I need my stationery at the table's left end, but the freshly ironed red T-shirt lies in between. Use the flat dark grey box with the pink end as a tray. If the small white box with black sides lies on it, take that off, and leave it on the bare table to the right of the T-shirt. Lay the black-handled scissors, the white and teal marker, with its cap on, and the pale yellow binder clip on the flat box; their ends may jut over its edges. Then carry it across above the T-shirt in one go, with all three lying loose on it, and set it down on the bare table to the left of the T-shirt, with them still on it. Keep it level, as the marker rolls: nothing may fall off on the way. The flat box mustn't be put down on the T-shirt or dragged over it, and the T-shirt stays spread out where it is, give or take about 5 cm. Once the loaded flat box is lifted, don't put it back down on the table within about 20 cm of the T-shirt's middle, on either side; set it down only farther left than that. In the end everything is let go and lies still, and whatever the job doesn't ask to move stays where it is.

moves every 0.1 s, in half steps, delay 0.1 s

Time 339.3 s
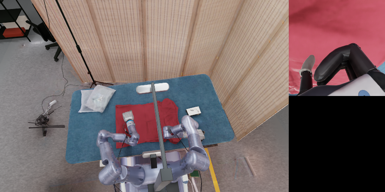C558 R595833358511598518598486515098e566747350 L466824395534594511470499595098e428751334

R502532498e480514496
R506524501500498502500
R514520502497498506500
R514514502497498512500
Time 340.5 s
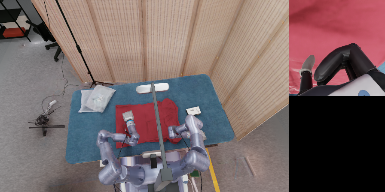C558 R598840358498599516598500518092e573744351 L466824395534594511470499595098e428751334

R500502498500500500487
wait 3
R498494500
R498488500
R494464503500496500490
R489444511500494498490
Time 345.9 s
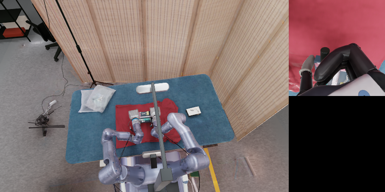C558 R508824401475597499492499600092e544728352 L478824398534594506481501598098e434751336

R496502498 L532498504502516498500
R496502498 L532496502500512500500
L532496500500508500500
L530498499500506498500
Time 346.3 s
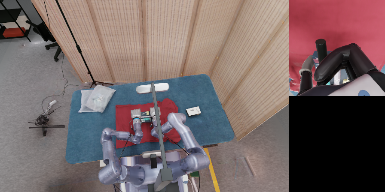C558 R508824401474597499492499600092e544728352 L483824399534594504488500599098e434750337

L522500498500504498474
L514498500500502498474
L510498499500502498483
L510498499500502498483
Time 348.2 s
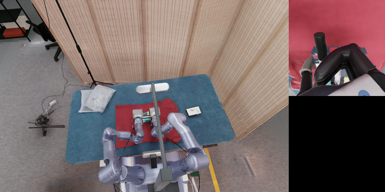C558 R507824400473596498491499600098e544728352 L486824398535593503490500600096e436750337

R512500501 L496500502
R516500502 L496498502
R534500504 L494498501
R552500504 L494496501
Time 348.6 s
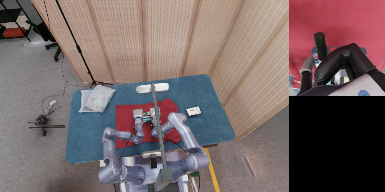C558 R509824400472596498491500600098e547727353 L487824398536593503491500600096e435750337

R576492504 L482496500
R588484504 L472498497
R596450507 L449498492500496500490
R596418505 L433498488500494500490
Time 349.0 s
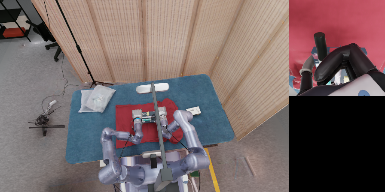C558 R524821399473596497492500600099e557721354 L483823397536593503490501600096e431749336

R578430509 L407500484502494500490
R566464505 L394500480502494500490
R540490500 L378500476500492502490
R526496503 L376498474500492500490
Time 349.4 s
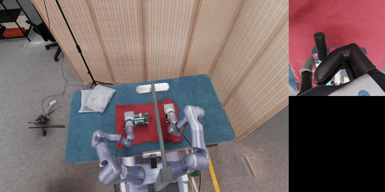C558 R537811401473596499492499600099e567711354 L464823393537593505486500599096e417746329

R510500499 L372500474500492500490
R508502499 L372500472500494502490
R506500501 L372500472500494502490
R506500501 L375500470500492500490
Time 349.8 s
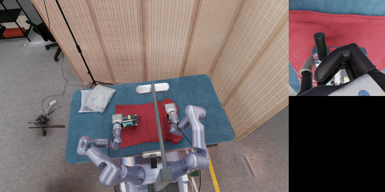C558 R537811401473596499492499600099e568711353 L437823387538592507481500598096e400738316

R506500501 L373500470498492502490
R506502501 L373500470498494502490
R504502500 L371500469500494502490
L371502467500494502490
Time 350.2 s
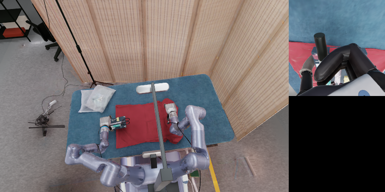C558 R538811401473596499492499600099e568711353 L416823382538592508478500597096e392732304

L373502468500494502490
L373502468500494502490
L377510468498494502490e489492453
L383520469498494504490e494506461
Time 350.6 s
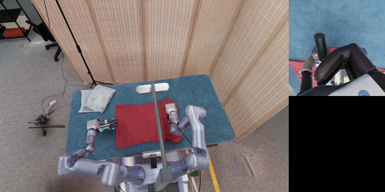C558 R538811401473596499492499600099e568711353 L393824377540591511473500596096e388729292

L402534473497496506490
L422546475
L452554483498498500490
L465554486
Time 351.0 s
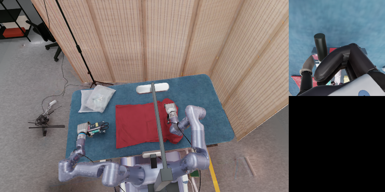C558 R538811401473596499492499600099e568711353 L376831373538592511470501595096e388735288

L487546494
L496538498
L502522504
L502512502
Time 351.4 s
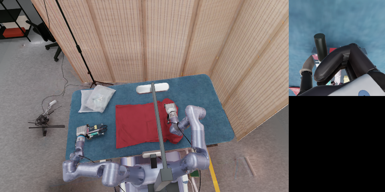C558 R538811401473596499492499600099e568711353 L374839371538592510470501595096e390741288

hold
hold
hold
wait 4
L500500500500500500514
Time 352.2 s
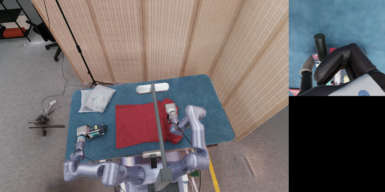C558 R538811401473596499492499600099e568711353 L374840372538592511470501596096e390742289

L500500500500500500512
L500500500500500500508
hold
L498498496494502499500
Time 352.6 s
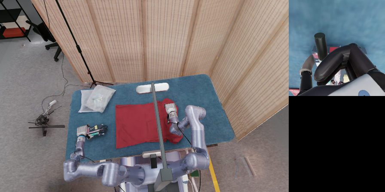C558 R538811401473596499492499600099e568711353 L374839372538592510470502595098e390741290

L499494494488504497500
L496490496484508496500
L494492497484510498500
L490492497484510502500
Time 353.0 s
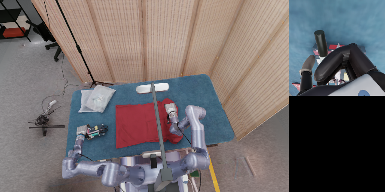C558 R538811401473596499492499600099e568711353 L375838371543590502474510596098e390737293

L490492497484508500500
L490484503490506501500
L489474509495504506500
L492444503
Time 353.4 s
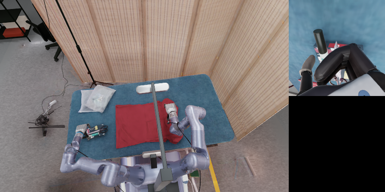C558 R538811401473596499492499600099e568711353 L374834372543590494477517596098e390728297

L492418495
L480416482
L475428469
L474450461
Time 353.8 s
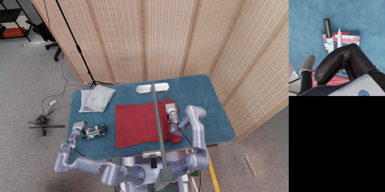C558 R538811401473596499492499600099e568711353 L373820370543590495477517596098e389718295

L474462463
L483480472
L490488483
L497496492
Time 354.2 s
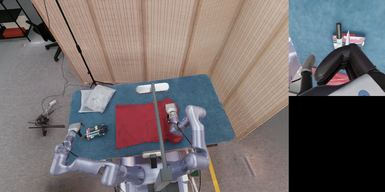C558 R538811401473596499492499600099e568711353 L370815365543590495477517596098e389712293

L495498493
L496500496
L496500496
L496500496
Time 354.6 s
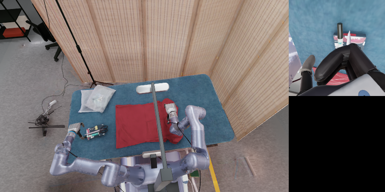C558 R538811401473596499492499600099e568711353 L369815365543590494477517596098e389711292

L496500498
hold
hold
hold
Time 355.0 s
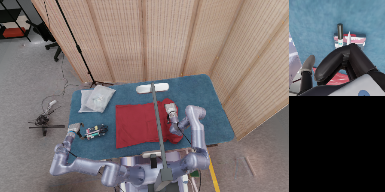C558 R538811401473596499492499600099e568711353 L369815364542590494477517596098e389711292

hold
hold
hold
hold
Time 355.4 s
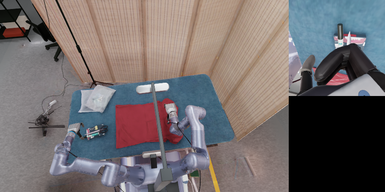C558 R538811401473596499492499600099e568711353 L369815364542590494477517596098e389711292

hold
hold
hold
hold
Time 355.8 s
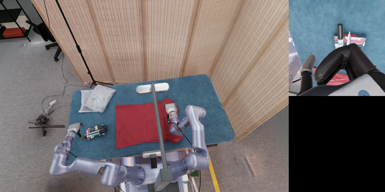C558 R538811401473596499492499600099e568711353 L369815364542590494477517596098e389711292

done
